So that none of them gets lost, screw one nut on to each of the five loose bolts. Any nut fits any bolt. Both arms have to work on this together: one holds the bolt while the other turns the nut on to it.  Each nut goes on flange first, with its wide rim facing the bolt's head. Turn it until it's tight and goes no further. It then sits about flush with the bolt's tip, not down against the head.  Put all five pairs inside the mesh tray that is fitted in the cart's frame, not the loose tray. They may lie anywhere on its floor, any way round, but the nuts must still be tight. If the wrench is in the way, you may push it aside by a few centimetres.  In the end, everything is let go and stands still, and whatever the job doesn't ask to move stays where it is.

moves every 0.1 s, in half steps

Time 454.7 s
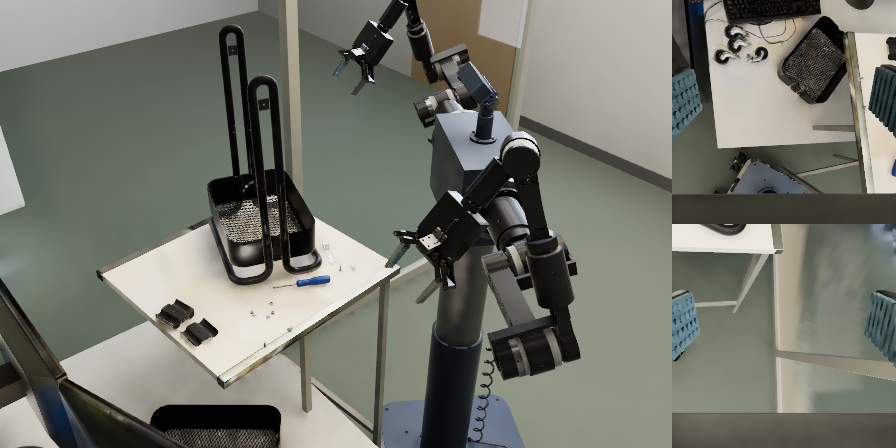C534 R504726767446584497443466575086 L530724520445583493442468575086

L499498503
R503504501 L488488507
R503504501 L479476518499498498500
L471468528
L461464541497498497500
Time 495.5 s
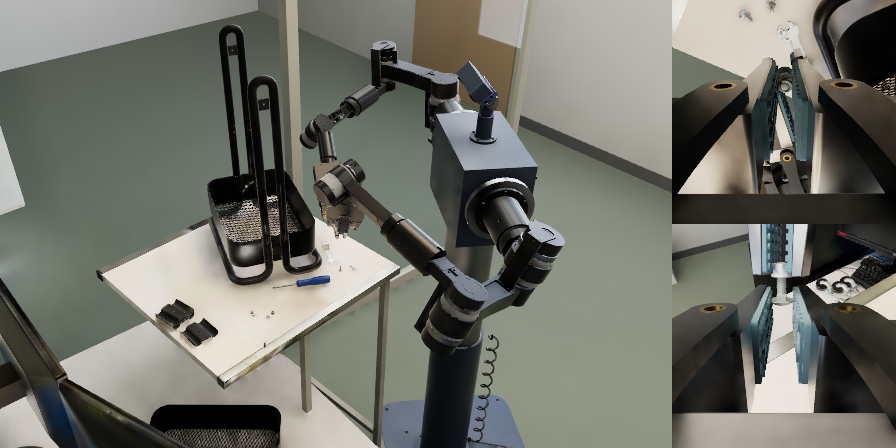C534 R502776637515550415401499483011 L503770636492583556401485509008

L499500498498510505493
hold
hold
hold
L500500500500502500514
L500500500500502500514
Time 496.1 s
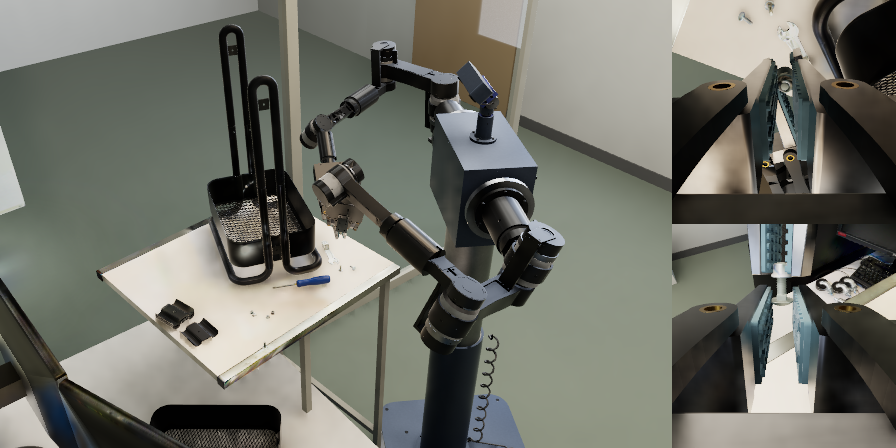C534 R502776637514550415401499483011 L503770636493583555402484512013

L501500502500500500513
hold
hold
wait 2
L504474483
L505450467
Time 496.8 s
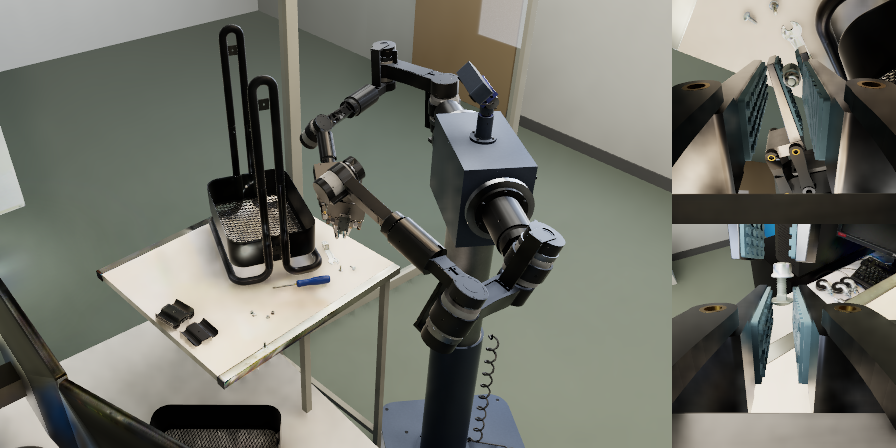C534 R502776637514550415401499483011 L504768635494583555402485512020

L501466478497540528500
L498492495495580553500
L498500501494586557500
L500500500493586558500
L502500499496546530500
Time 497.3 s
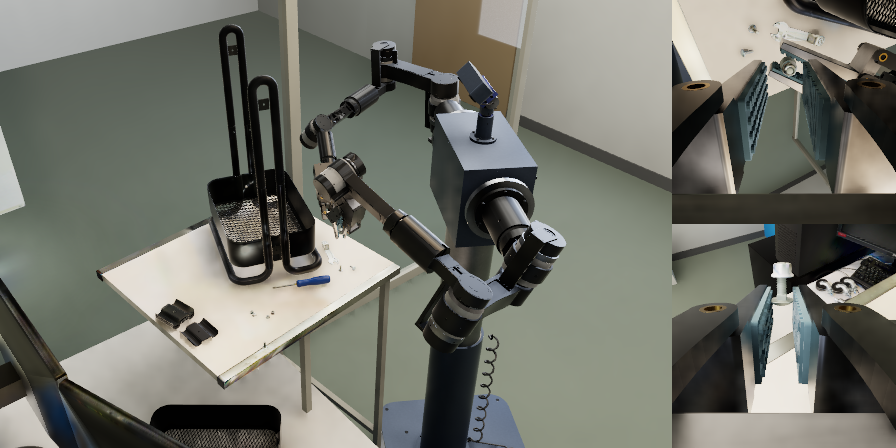C534 R502776637514550415401499483011 L504764632494583556444451567020

L500500500500506504500
hold
hold
R487472536506510499490
R474444570515520500490
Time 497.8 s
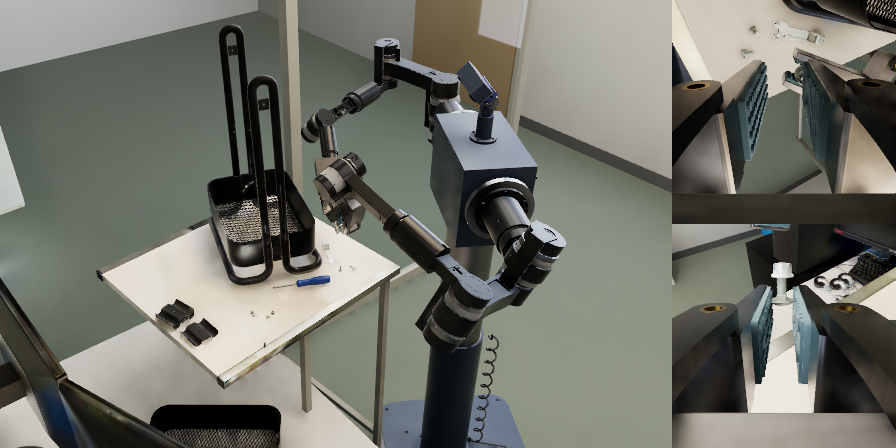C534 R501772642511553416401501488011 L504764632494583555448450569020

R468434582518522501490
R467430584516522502490
R469430584516522502490
R468432582516524502490
R466430583517524504490
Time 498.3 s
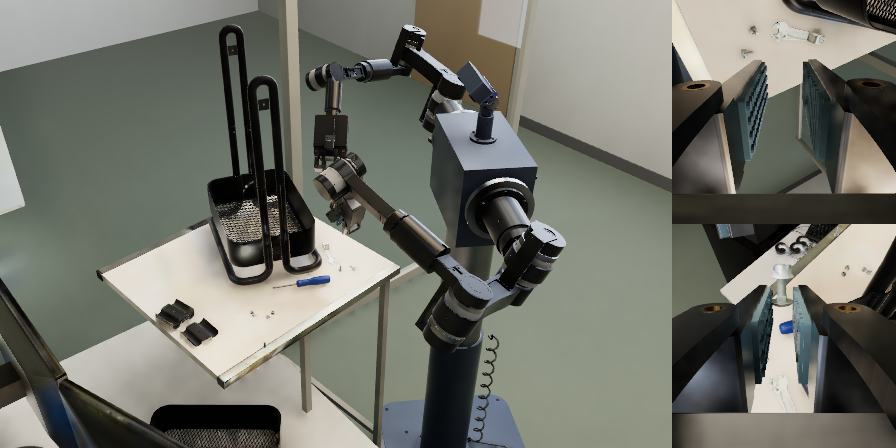C534 R493754664493565425401502510011 L504764632494583555447450569020

R467430584516524502490
R469430584516524502490
R469432584518522501490
R483462547519476533490
R496488511519432564490
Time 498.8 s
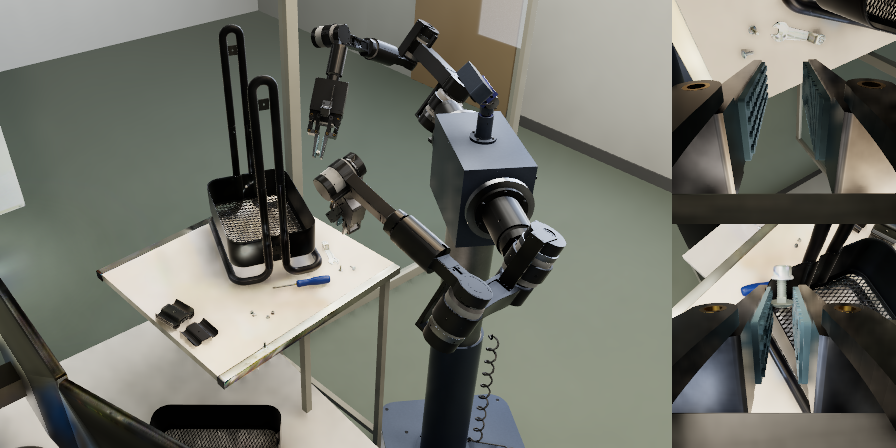C534 R486740681481574435402481507011 L504764632494583555447450569020

R500500500518424566490
R500500500518424566490
R500500500519422568490
R500500500520424565490
R500500500512458536490
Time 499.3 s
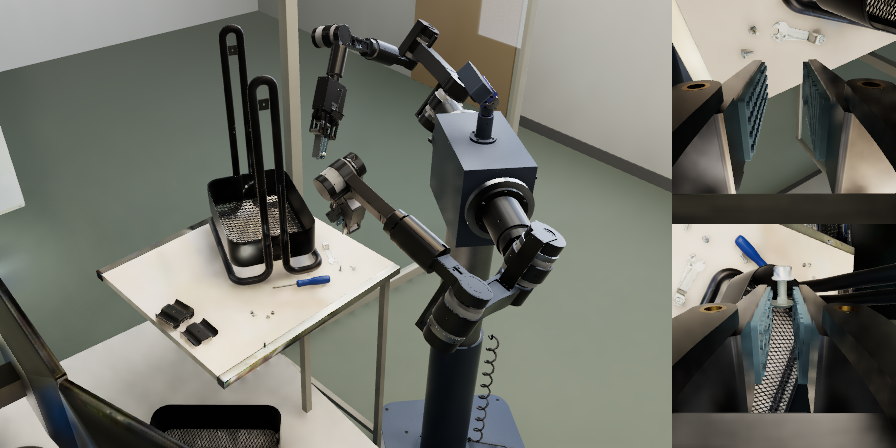C534 R486740681481574435449437442011 L504764632494583555447450569020

R500500500501494506490
hold
hold
R489504500503500501490
R461518495506498504490
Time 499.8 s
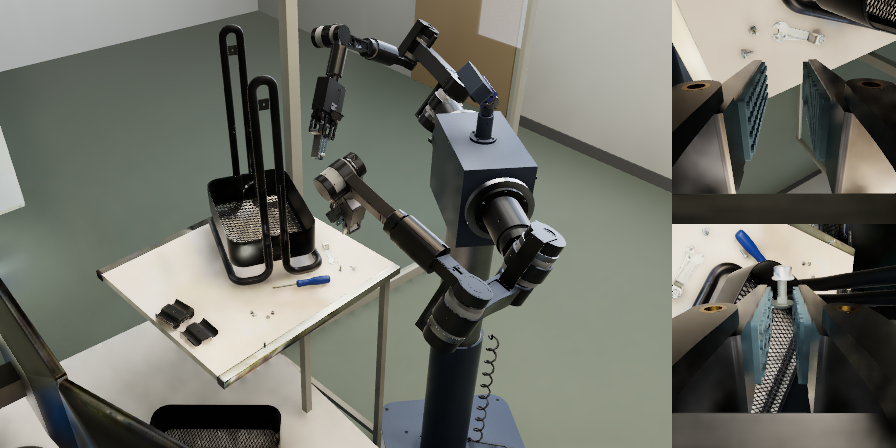C534 R484741681480575436452436440011 L504764632494583555447450569020

R425538489513496510490
R398558482519494513490
R381580474524492516490
R375598465527490517490
R381612458529486516490
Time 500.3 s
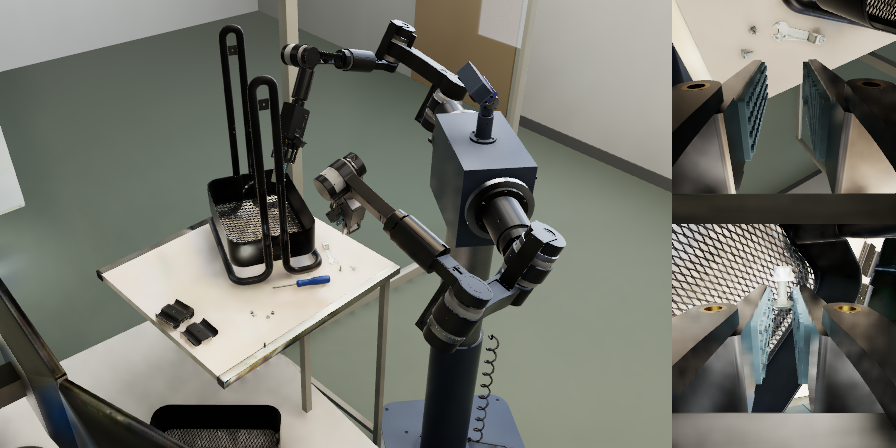C534 R454760676473583451465444425011 L504764632494583555447450569020

R391624452529482516490
R412626449529482516490
R432618454528482514490
R453604457525482511490
R472578466517488508490
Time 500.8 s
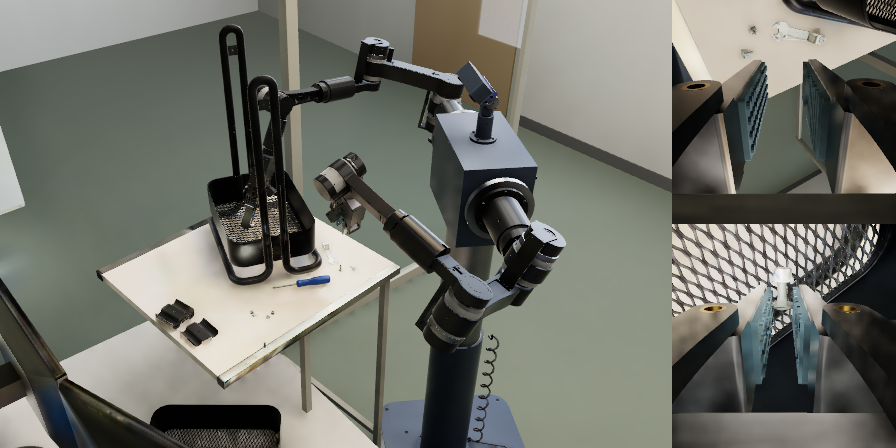C534 R434789664468589467485461409011 L504764632494583555447450569020

R487546480510492502490
R494520492
R499506498
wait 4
R500502500
R500504500
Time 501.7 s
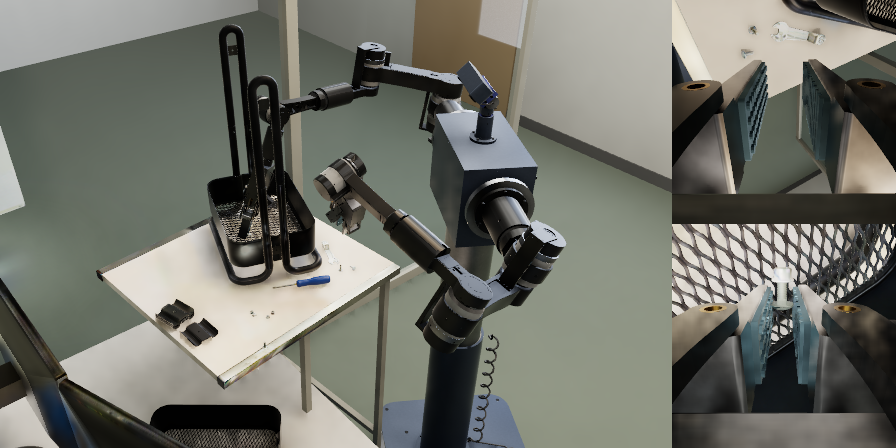C534 R432793662469590469488464407011 L504764632494583555447450569020

R500504500
R500504500
R500504500
R502504499
R500504500
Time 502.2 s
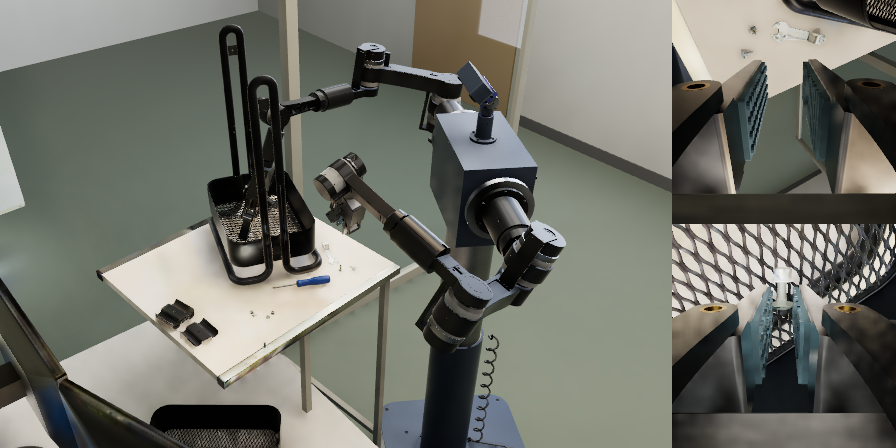C534 R433794662469590469488464407011 L504764632494583555447450569020

R500504500
R500504500
R500504500
R500504500
R500504500
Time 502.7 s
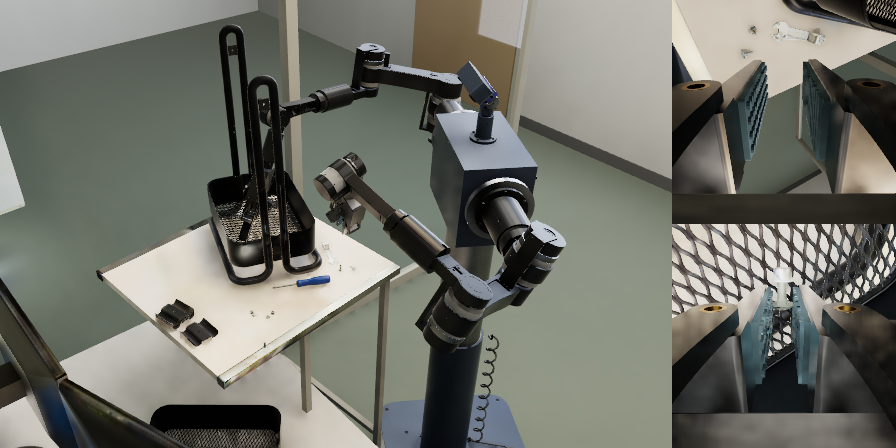C534 R433795662469590469488464407011 L504764632494583555447450569020

R500504500
R500504500
R500504500
R500504500
R500504500
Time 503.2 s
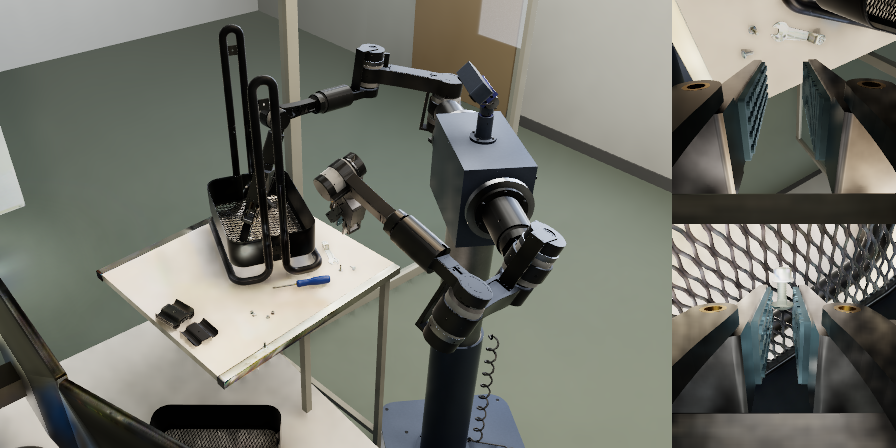C534 R433796662469590469488464407011 L504764632494583555447450569020

R500504500
R500500500
R500500500
R501500502
R503498501
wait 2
R500498500500500500516
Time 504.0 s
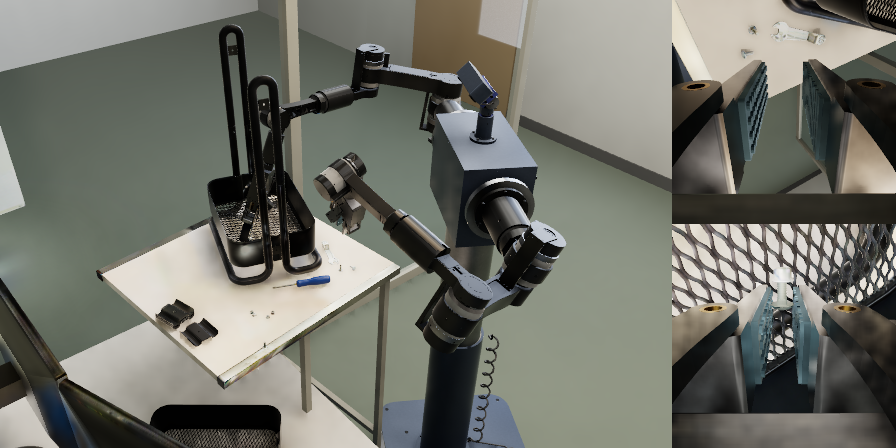C534 R433796662469590469488464407011 L504764632494583555447450569020

R500494500500500500516
R500496500500500500515
R500498500500500500506
R514456507
R531412515
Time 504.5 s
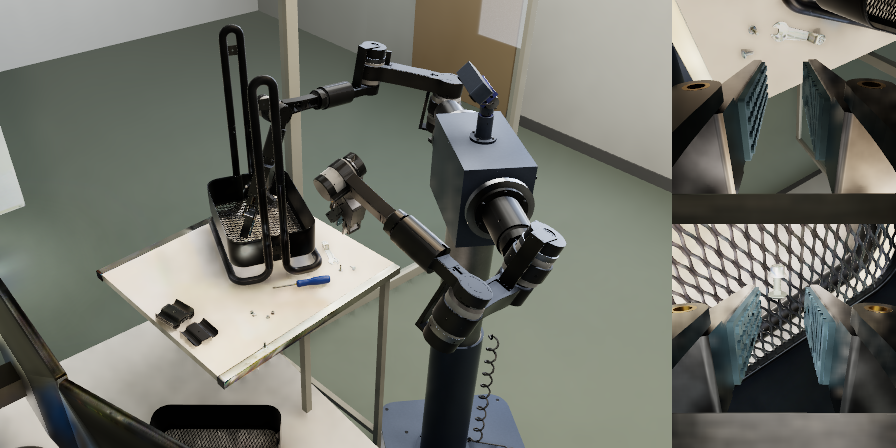C534 R434792663469590469488464407025 L504764632494583555447450569020

R551408521495492502500
R569420527488486503500
R573428531486486504500
R572430530486486504500
R571428532486486504500
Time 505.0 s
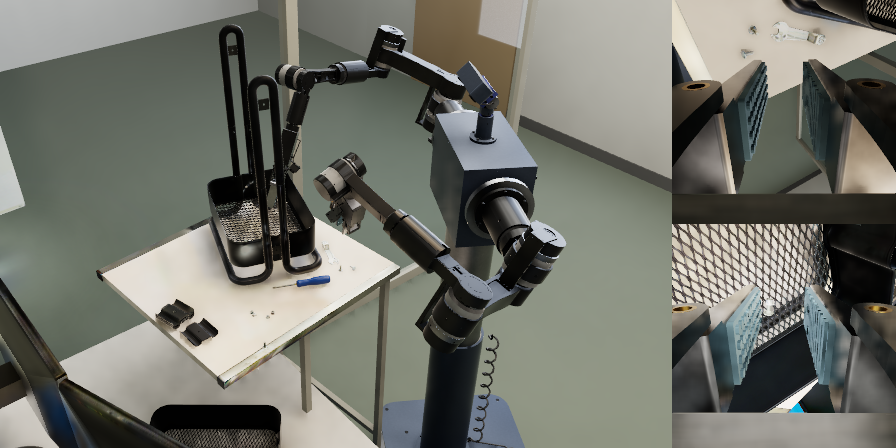C534 R454770670471586457501455411025 L504764632494583555447450569020

R572428530488484503500
R570428530487484501500
R574428529486484502500
R574428529486486504500
R572426530486486502500
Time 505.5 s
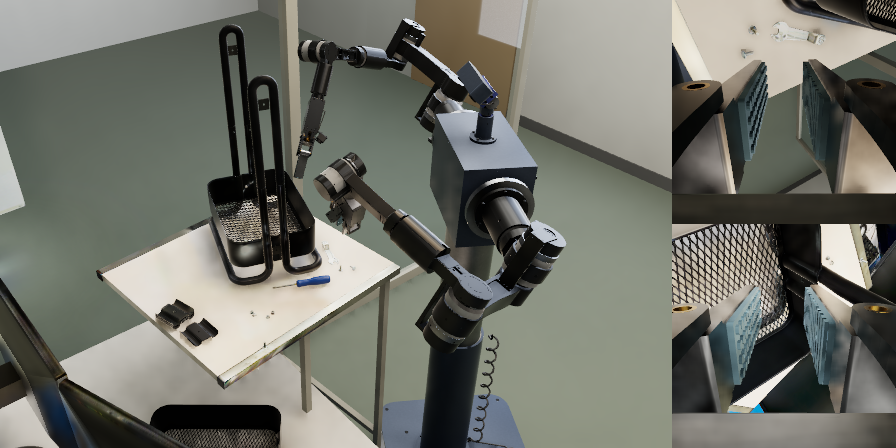C534 R475751677477579443516445418025 L504764632494583555447450569020

R576426528486484502500
R574428529486486504500
R540458517483528472500
R510488507480570439500
R500500500482578434500
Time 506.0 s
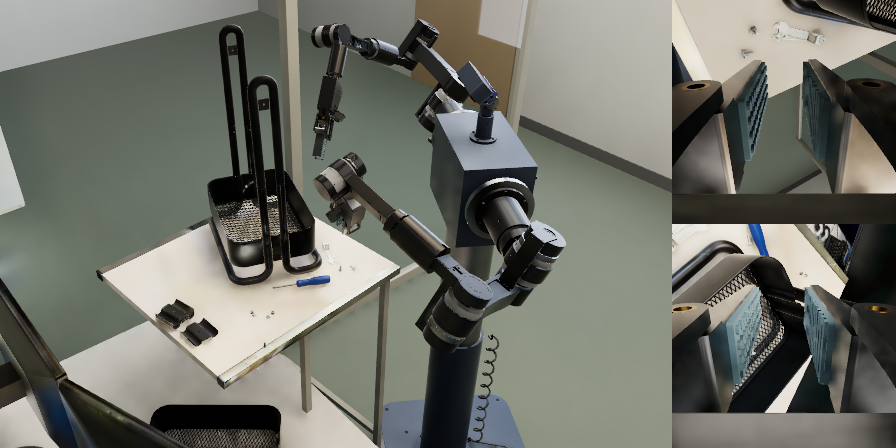C534 R486740682481574436476433430025 L504764632494583555447450569020

R500500500482578434500
R500500500490542463500
R500500500498506495500
hold
hold
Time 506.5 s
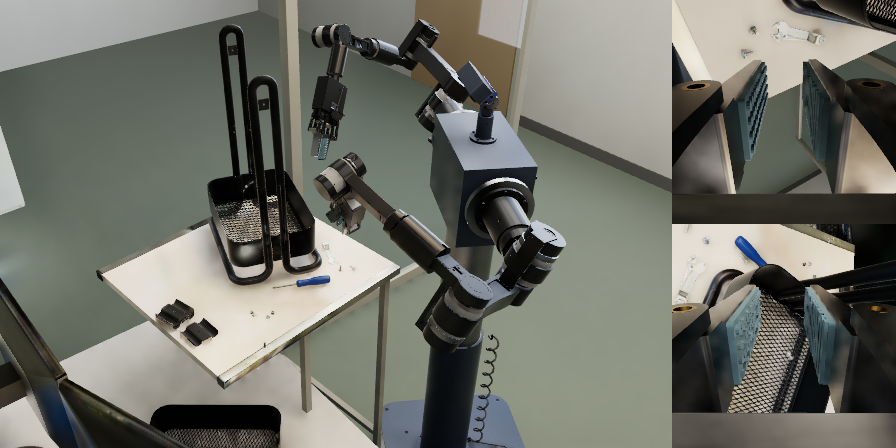C534 R486740681481574436445438444025 L504764632494583555447450569020

L494502496
L475508487496500502500
L448514475492500506500
L426524465487500506500
L409532453485498506500
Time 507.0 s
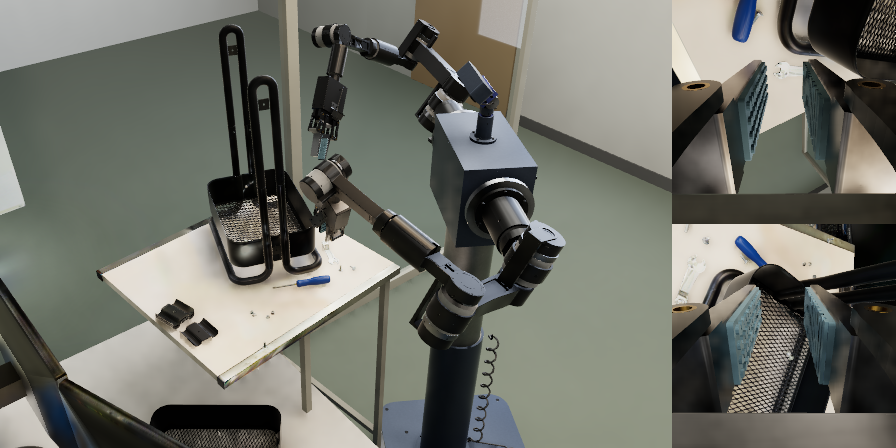C534 R486740681481574436445438444025 L491768625490586550449452572020

L402542441483498505500
L398550427478498505500
L401560419475498502500
L408566409474498501500
L421570404474500496500
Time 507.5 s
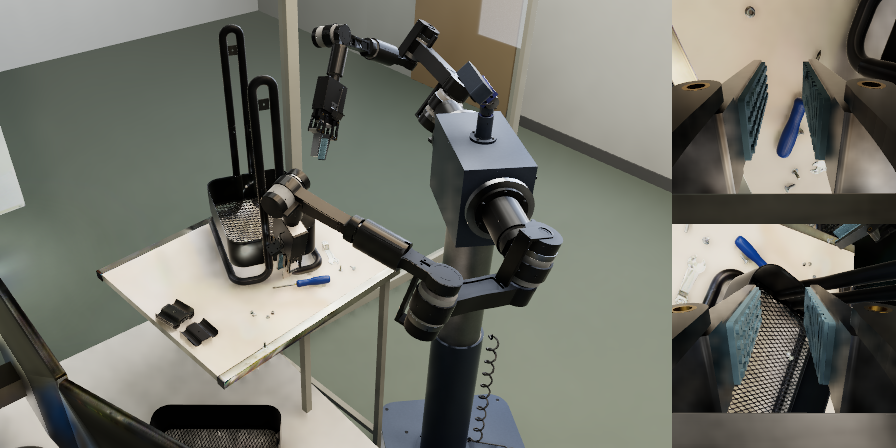C534 R486740681481574436445438444025 L464782604486594530450467580020

L435572402473500494500
L452572405474498492500
L469568411475498489500
L483560416477498488500
L495552428480500489500
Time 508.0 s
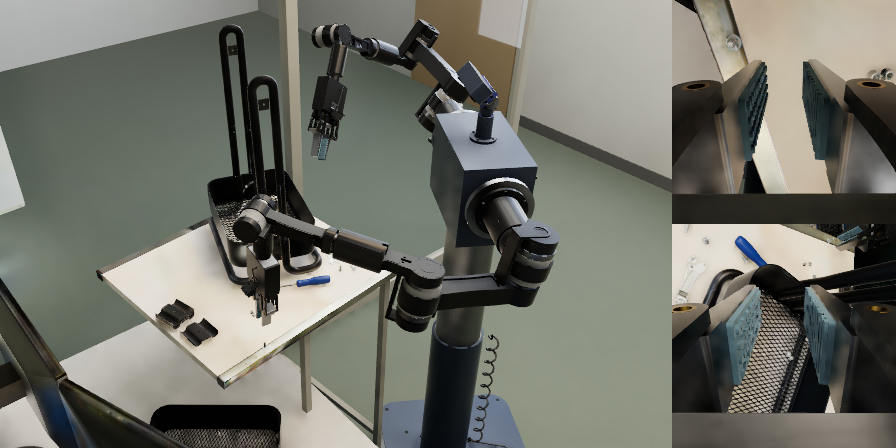C534 R486740681481574436445438444025 L454800579495600508448491585020

L502542440484500489500
L506530458490500491500
L503518477493500494500
L500508491
hold
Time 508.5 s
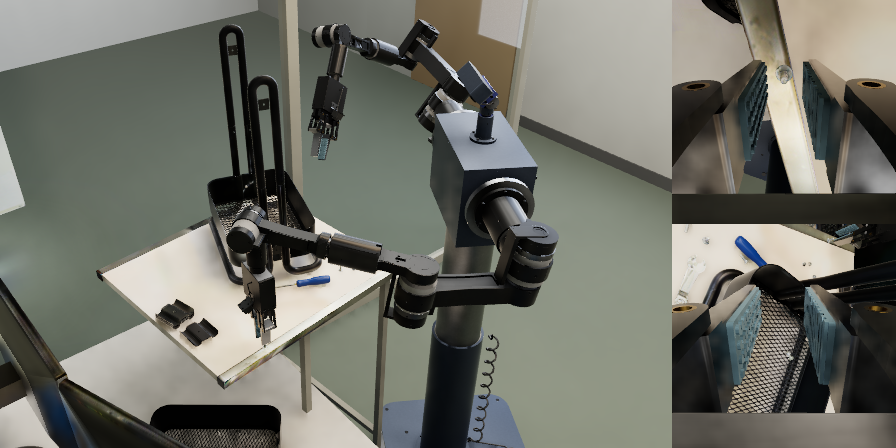C534 R486740681481574436445438444025 L455805571500600501448499585020

hold
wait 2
L503502501
L503506501
L502506499
L502506499
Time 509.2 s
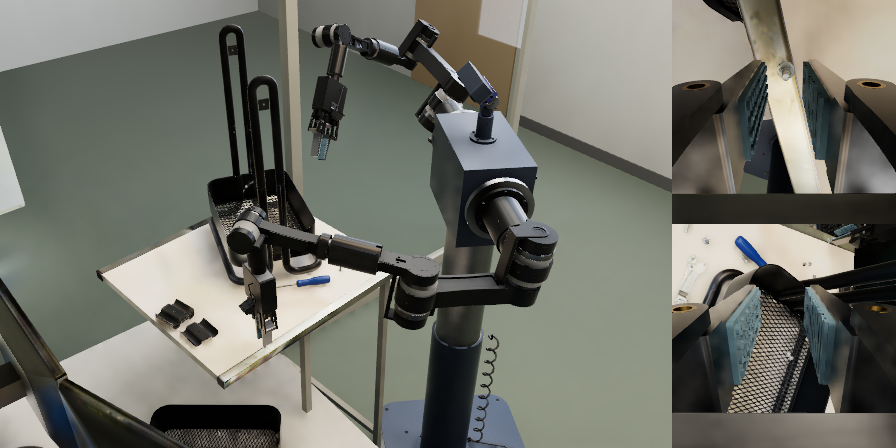C534 R486740681481574436445438444025 L456806571500600500448500585020

L502504499
L500504500
L500506500
L501506502
L500504500
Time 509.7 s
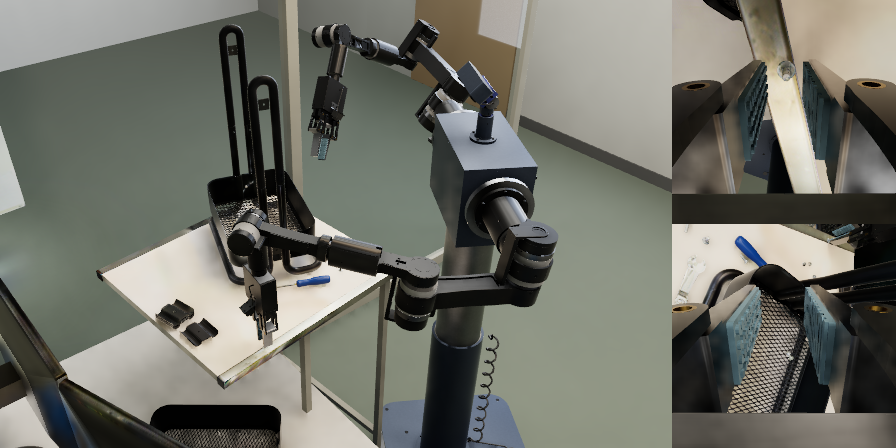C534 R486740681481574436445438444025 L456808571501600500448500585020

L500504500
L500506500
L500506500
L500504500
L500504500
